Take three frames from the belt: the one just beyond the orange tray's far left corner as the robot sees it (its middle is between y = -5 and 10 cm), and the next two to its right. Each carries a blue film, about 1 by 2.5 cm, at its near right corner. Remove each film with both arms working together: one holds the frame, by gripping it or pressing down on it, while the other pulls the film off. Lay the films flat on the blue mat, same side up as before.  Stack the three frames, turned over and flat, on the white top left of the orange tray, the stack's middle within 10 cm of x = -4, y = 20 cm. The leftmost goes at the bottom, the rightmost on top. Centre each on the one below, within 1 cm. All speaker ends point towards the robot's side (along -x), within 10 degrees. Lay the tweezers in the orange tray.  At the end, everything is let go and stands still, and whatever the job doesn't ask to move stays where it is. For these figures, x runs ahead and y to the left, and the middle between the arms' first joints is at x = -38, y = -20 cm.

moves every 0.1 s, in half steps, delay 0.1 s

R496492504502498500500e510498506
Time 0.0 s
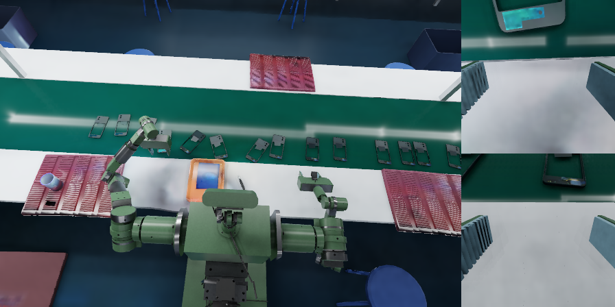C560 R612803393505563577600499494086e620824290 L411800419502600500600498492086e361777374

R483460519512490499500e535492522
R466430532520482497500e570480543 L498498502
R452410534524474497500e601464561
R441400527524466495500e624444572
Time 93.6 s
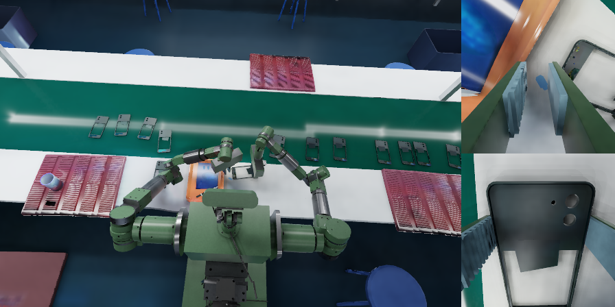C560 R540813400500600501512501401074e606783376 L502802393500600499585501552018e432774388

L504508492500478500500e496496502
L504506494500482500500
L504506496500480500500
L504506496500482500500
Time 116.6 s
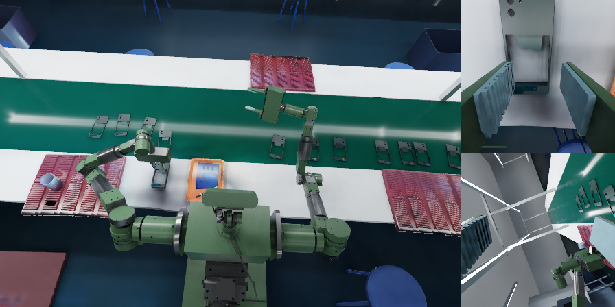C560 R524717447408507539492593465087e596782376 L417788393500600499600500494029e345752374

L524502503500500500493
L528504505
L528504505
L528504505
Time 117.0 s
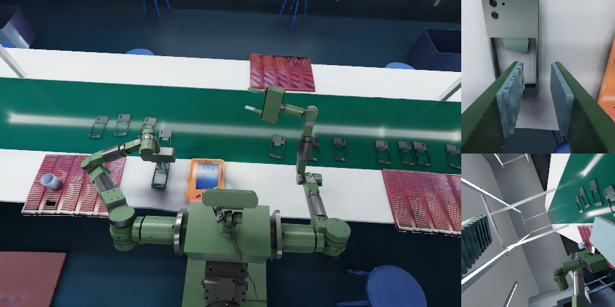C560 R524717447408507539492593465087e596782376 L422788393500600499600500495023e349752377

L528504505
L530502503
L530502503
L524504503e531518515
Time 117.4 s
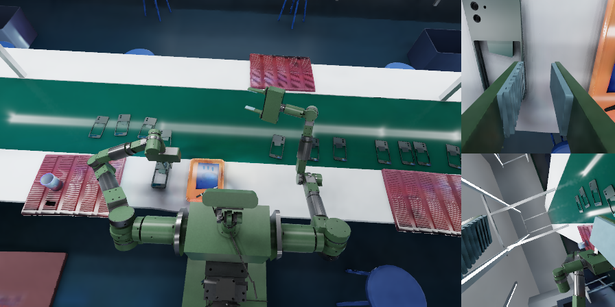C560 R524717447408507539492593465087e596782376 L428789394500600499600500495023e356754381

L524504503e531520515
L528504503
L528504505
L528504505
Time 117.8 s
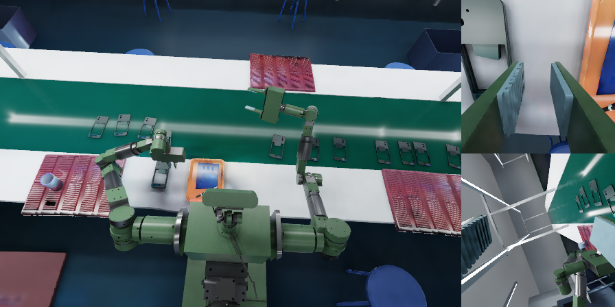C560 R524717447408507539492593465087e596782376 L433790395500600499600500495023e362756384

L528504505
L530504503
L530502503
L524502503e533516510
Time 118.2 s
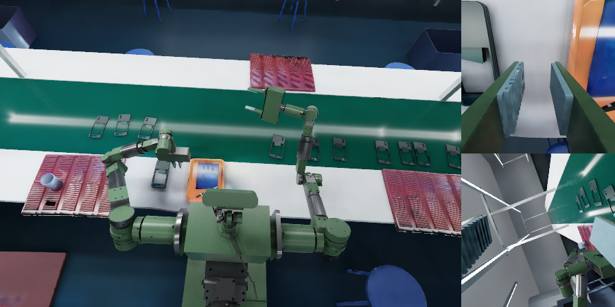C560 R524717447408507539492593465087e596782376 L440791395500600499600500495023e367758387

L524502505e532518508
L528504503
L528504503
L528504503
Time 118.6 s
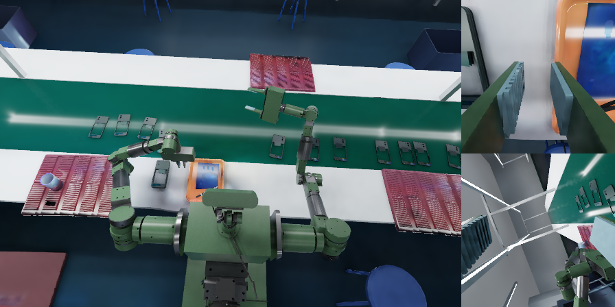C560 R524717447408507539492593465087e596782376 L445791396500600499600500495023e374760389

L528504505
L528504505
L530504503
L526502503e532514506
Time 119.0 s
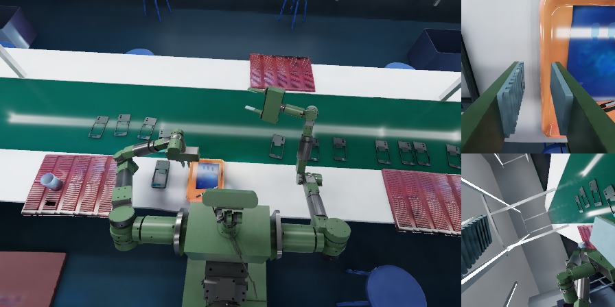C560 R524717447408507539492593465087e596782376 L450792397500600499600500495023e379761391

L524502503e532514504
L528504503
L530504503
L528504503
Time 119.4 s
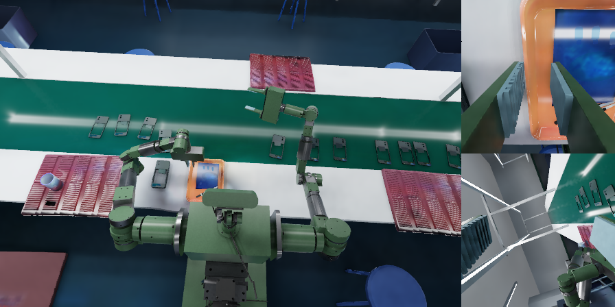C560 R524717447408507539492593465087e596782376 L456793398500600499600500495023e385762392

L528504505
L528504505
L528504503
L526504503e532514500
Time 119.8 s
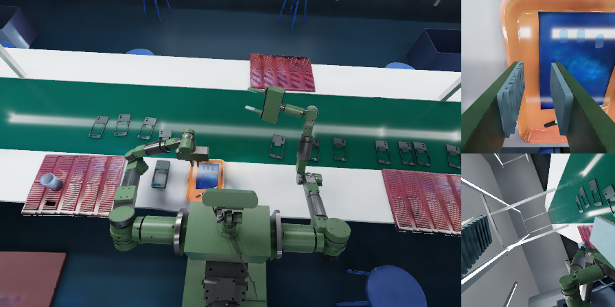C560 R524717447408507539492593465087e596782376 L462794398500600499600500495023e391763393

L524506503e532518500
L526510503
L526512503
L526512503500498500500
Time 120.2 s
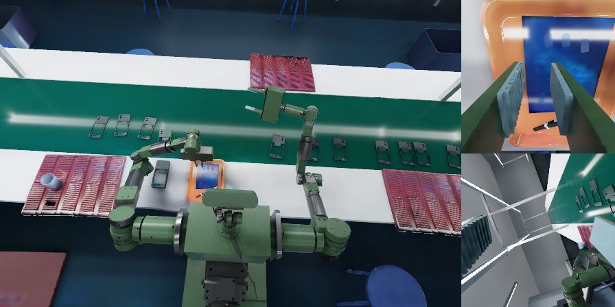C560 R524717447408507539492593465087e596782376 L467796399500600500600500495023e396765394

L526510503
L526510503
L526510503500498500500e530516497
L522510503e530518495
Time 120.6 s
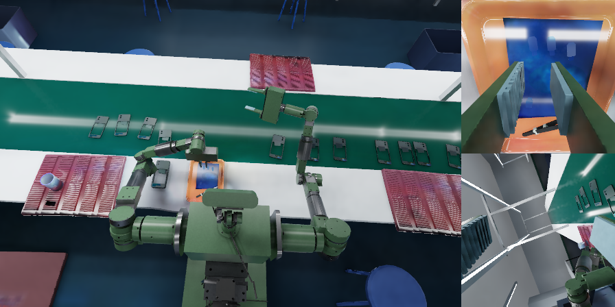C560 R524717447408507539492593465087e596782376 L472798400500600500600500496023e400766394

L520512501500498500500
L516514501500496500500
L514514501500496500500
L512512501500496500500
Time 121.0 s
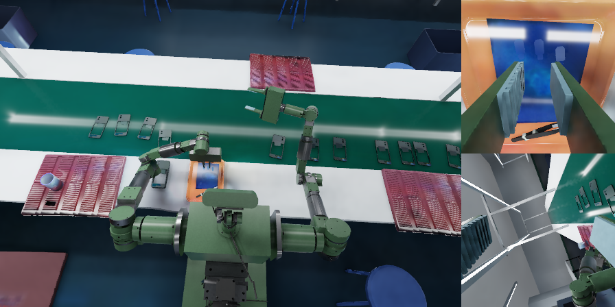C560 R524717447408507539492593465087e596782376 L476800401499600500600501499023e405769393

L512512501
L510510502500496500500
L508508502e514516493
L508508502e514518493
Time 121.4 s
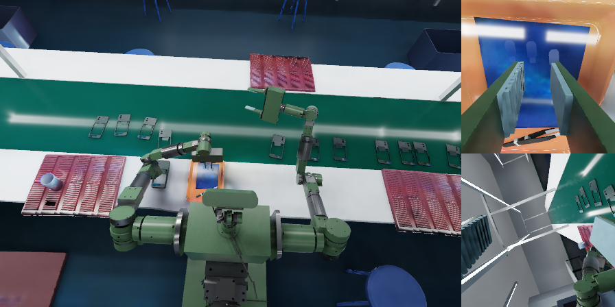C560 R524717447408507539492593465087e596782376 L478803401499600500600501502023e406770392

L508508500500498500500
L506508500
L506506502
L506506502500498500500
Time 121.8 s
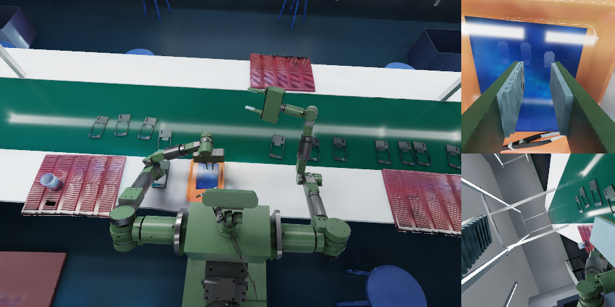C560 R524717447408507539492593465087e596782376 L479804401499600500600501503023e408772392

L506504500
L504504500
L504504500
L504504500500498500500
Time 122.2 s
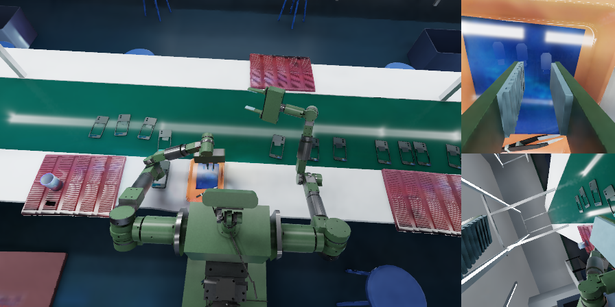C560 R524717447408507539492593465087e596782376 L480805401499600500600501503023e409773391

L504504502e508512494
L504504502e508514494
L504504500
L504504500
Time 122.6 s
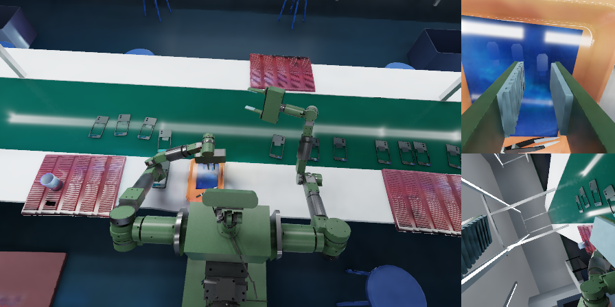C560 R524717447408507539492593465087e596782376 L481806401499600500600501504023e410774391

L504504500500498500500
L504504500
hold
L504502500
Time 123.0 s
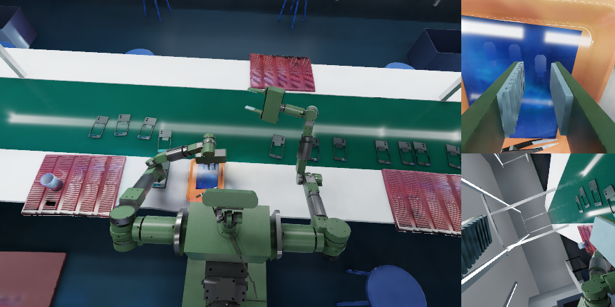C560 R524717447408507539492593465087e596782376 L481806401499600500600501505023e411775390

L504502500
hold
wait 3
L500502502500498500493
L500504500500498500493
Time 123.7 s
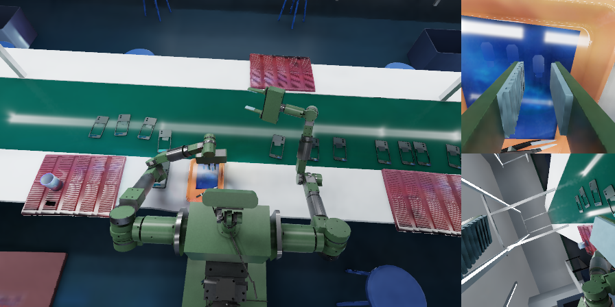C560 R524717447408507539492593465087e596782376 L482807402499600500600501506019e411775390

L500506500
L500506500
L500506500
L500506500
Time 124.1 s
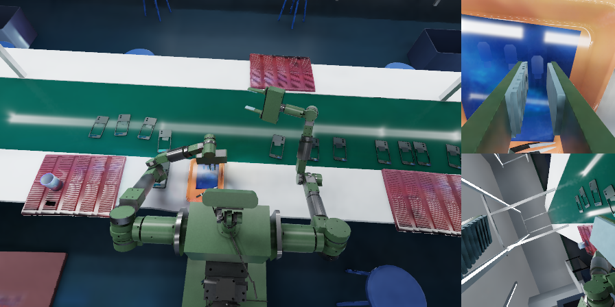C560 R524717447408507539492593465087e596782376 L482808401499600500600501506017e411776390

Le506512494
L500502502e506512494
L500504500
L500504500
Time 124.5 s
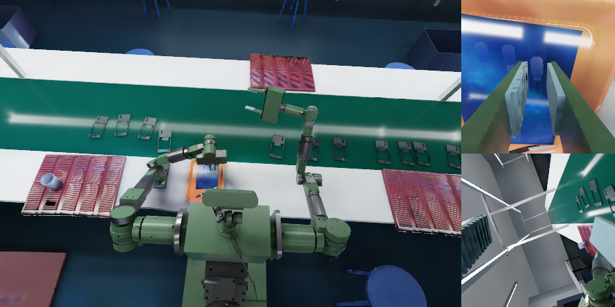C560 R524717447408507539492593465087e596782376 L482809401499600500600501506017e412777389

L500506500
L500506502
L500506502
hold
L502504500500498500500
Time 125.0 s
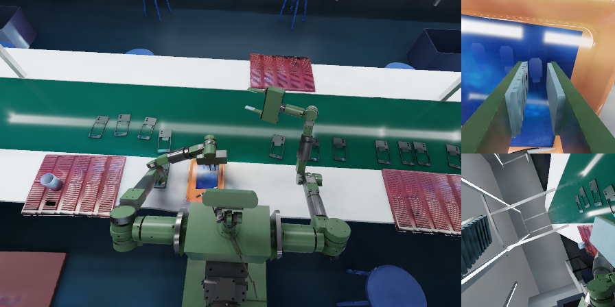C560 R524717447408507539492593465087e596782376 L482810402499600500600501506017e412778389

L502504500
L500504500
L500506500e504514492
L500506500e506514492
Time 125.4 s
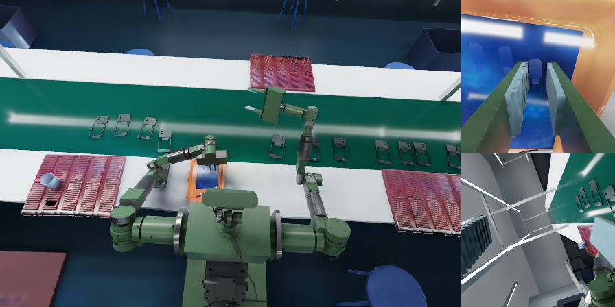C560 R524717447408507539492593465087e596782376 L482810402499600500600501507017e412778389

L500506500
hold
L500504500
L500504500
L500504500
L500504500
hold
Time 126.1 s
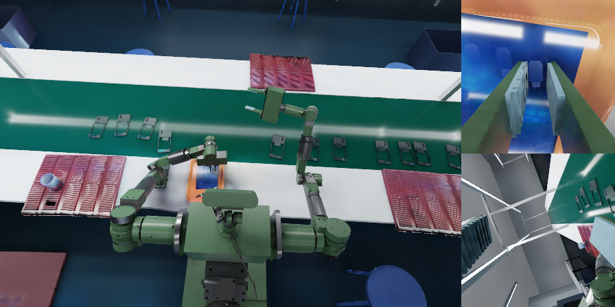C560 R524717447408507539492593465087e596782376 L482812402499600500600501507017e412780388

L500502500
L500502500
L500504502
hold
L500500500
hold
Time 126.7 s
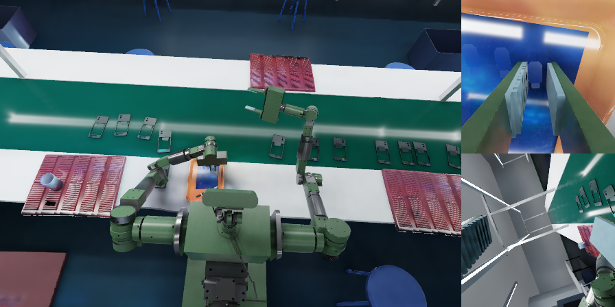C560 R524717447408507539492593465087e596782376 L482812402499600500600501507016e412780387

L500500500
L500498500
L498496498
hold
L500500500
L502502502
hold
L500502500
L500500500
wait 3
L500496498
L500494498
hold
L500500500
L500502500
hold
L500502500
L500504500
hold
L500502500
L500504500
L500504500
L500500500
hold
L500500500
L498498500
L498496500
hold
L500498500500500500492
L500498500500500500492
L500494500
L500492500
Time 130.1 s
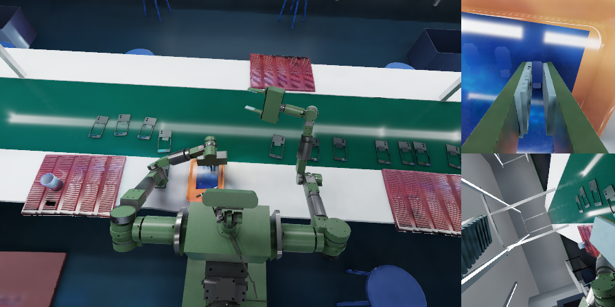C560 R524717447408507539492593465087e596782376 L482812401499600500600501507010e413780388

L500474500
L500458500
L500470500
L500490500
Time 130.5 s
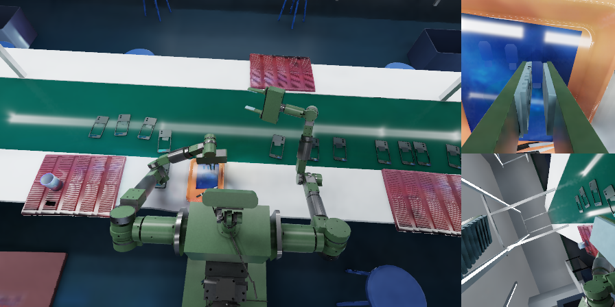C560 R524717447408507539492593465087e596782376 L482806402499600500600501507010e413778389

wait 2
Le500500500
L500500500500506500500e498500500
L498500498500514500500e496500500
L498500496500520500500e494498500
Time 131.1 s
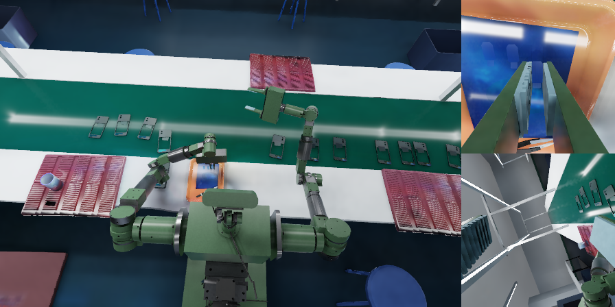C560 R524717447408507539492593465087e596782376 L482806401499600500600501502010e413777389

L498500496500526500500e494498502
L496500496500532500500e492498502
L496500496500536498500e490496502
L496498496500540500500e490496502
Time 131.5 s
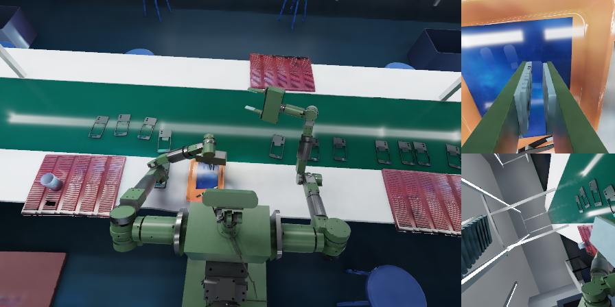C560 R524717447408507539492593465087e596782376 L482806400500600500598500482010e413777389

L496500494502544500500e492496502
L496500494502548500500e488496503
L494500492500550500500e488494503
L494500492500550500500e488494503
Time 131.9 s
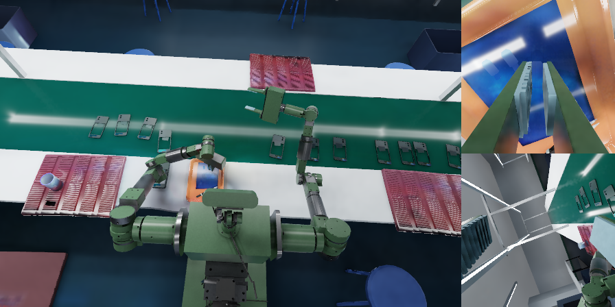C560 R524717447408507539492593465087e596782376 L481806399500600500584500445010e410776390

L494500492500552500500e488494503
L494500492500554500500e488494503
L492500492500554500500e488494503
L492500492500554500500e488494503
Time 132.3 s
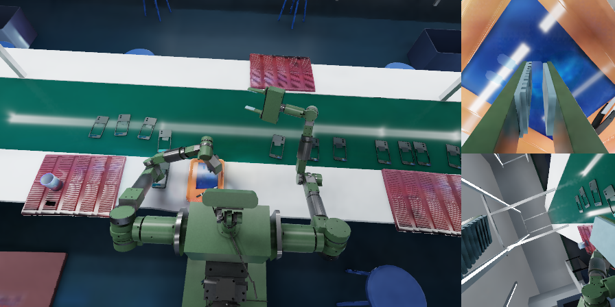C560 R524717447408507539492593465087e596782376 L479806397500600500560500420010e408775390

L494500492500552502500e490492502
L494500490500550502500e490492502
L494500490500548500500e488494503
L494502492500544500500e486496501
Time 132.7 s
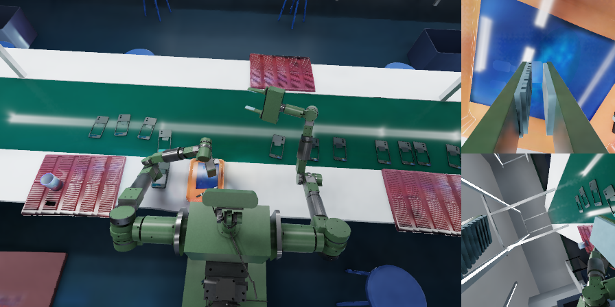C560 R524717447408507539492593465087e596782376 L478806396500600500524500403010e406773391

L494502494500542500500e488496501
L494500494500538500500e490496500
L494500494500532500500e492496500
L496500494500528500500e492496500
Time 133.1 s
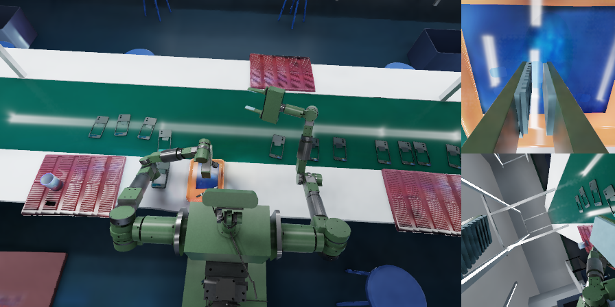C560 R524717447408507539492593465087e596782376 L477806394500600500494500400010e404772391

L496500496500522500500e494496500
L498500498500516500500e496498500
L498500498500510500500e498500500
Le498500500
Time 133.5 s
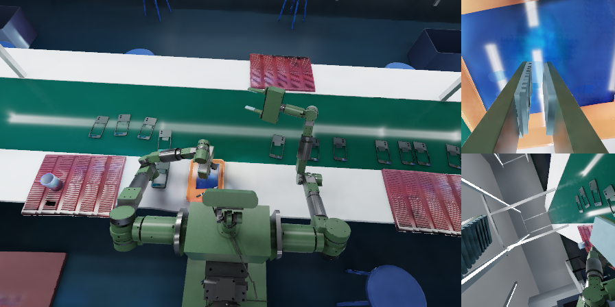C560 R524717447408507539492593465087e596782376 L476806393500600500478500402010e403772392

hold
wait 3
L500512500
L500524500
L500524500e511540479
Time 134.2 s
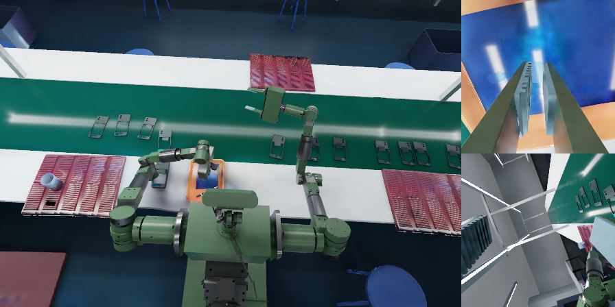C560 R524717447408507539492593465087e596782376 L476808393500600500478500403010e403774391

L500520500e515546477
L502516498
L500510498
L500504500500500500512
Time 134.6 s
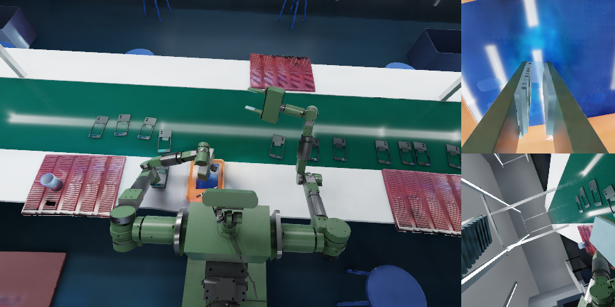C560 R524717447408507539492593465087e596782376 L476812393500600500478500402010e404779388

L500500500500500500512e506510494
L500500500500500500505e506510494
hold
hold
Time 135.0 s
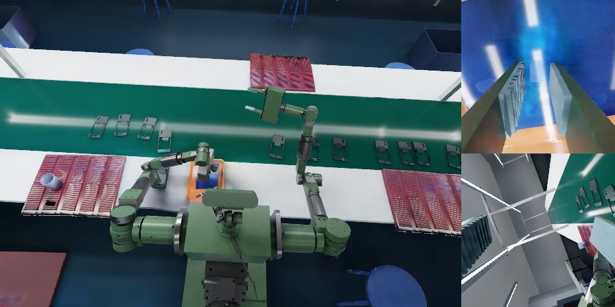C560 R524717447408507539492593465087e596782376 L476812393500600500478500402021e405779388

hold
L500474500
L500450500
L500430502
L502420500
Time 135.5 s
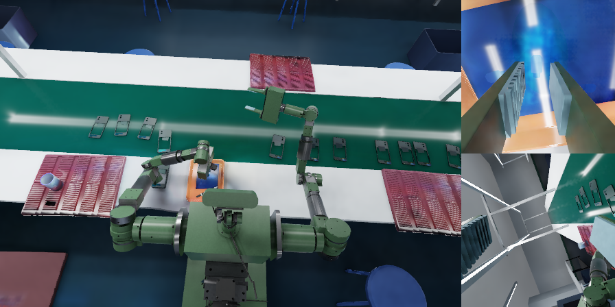C560 R524717447408507539492593465087e596782376 L475803393500600500478500402021e406776390

L502450500
L500486500e494478510
Le490486506
hold
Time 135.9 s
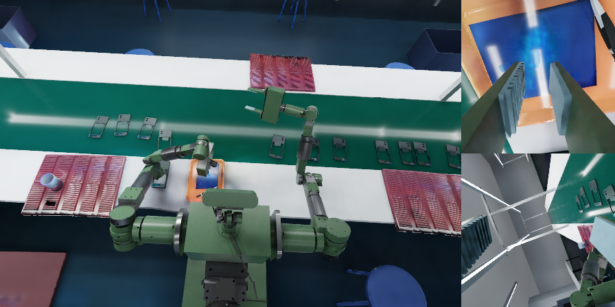C560 R524717447408507539492593465087e596782376 L476797393500600500477500403021e408771392

hold
hold
L502504498498500498500e496500500
L504512492492504494500e482506497
L503524484485508487500e464512492
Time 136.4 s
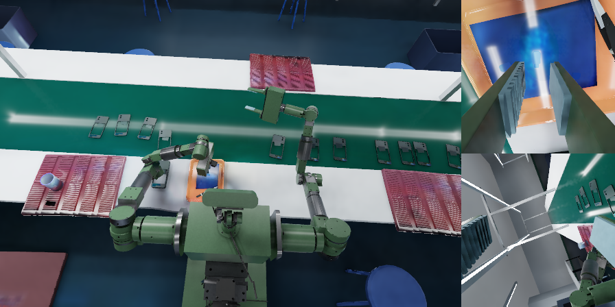C560 R524717447408507539492593465087e596782376 L476798392502600498476498403021e405771392

L505532476479510479500e443518487
L507536470475512473500e427520482
L508534466472510467500e415520474
L508526466472508461500e404520467
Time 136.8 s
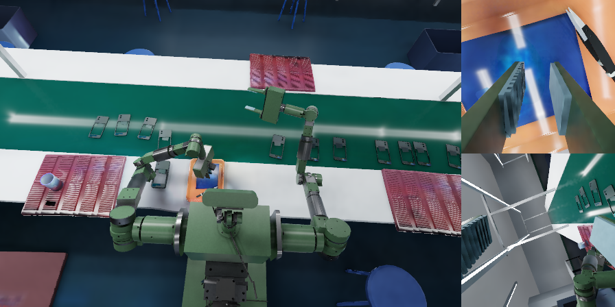C560 R524717447408507539492593465087e596782376 L478805386521596479466487407021e392775388

L507516470476504455500e398518461
L507506480478500453500e396514455
L506496490482496453500e397506451
L502486504486490453500e401500447
